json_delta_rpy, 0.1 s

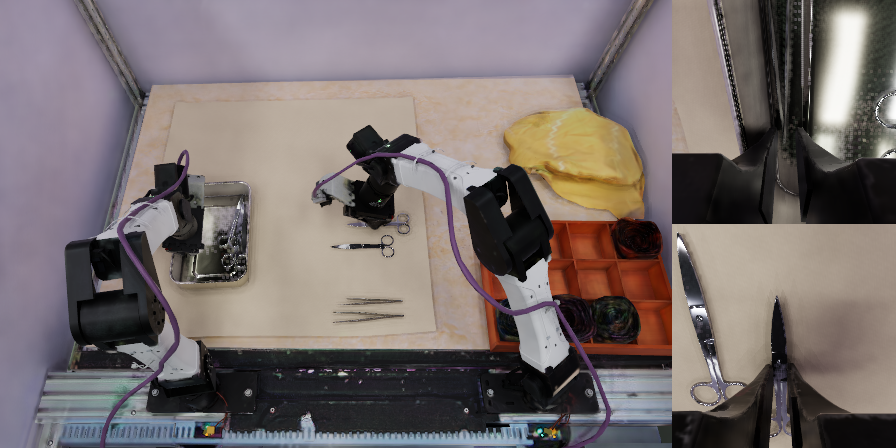R 355 -17 20, -1 33 -94, 100 1 -1, 10. L 292 377 22, 32 17 -93, 2 -98 -17, 12. Camera -162 27 960, 48 3 -88, 1 -100 -3

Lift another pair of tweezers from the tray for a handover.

{"right": {"grip": 0.28}, "left": {"position": {"x": -0.1, "y": 0.0, "z": -1.2}, "rotation": {"roll": 0.0, "pitch": 0.0, "yaw": -0.4}, "grip": 0.00}}
